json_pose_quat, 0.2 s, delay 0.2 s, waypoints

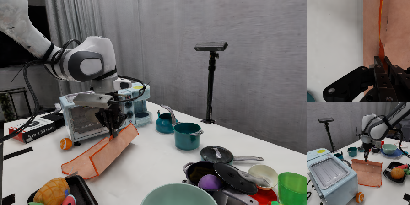R 608 149 116, 1 3 -100, -49 87 2, 9. Camera 367 -489 430, 54 79 -29, 81 -58 -7
{"arm": {"position": [0.608, 0.149, 0.116], "rotation": [0.007, -0.254, 0.967, 0.014], "gripper": 0.009}}

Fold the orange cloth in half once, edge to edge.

{"arm": {"position": [0.582, 0.179, 0.125], "rotation": [0.000, -0.234, 0.972, 0.002], "gripper": 0.000}}
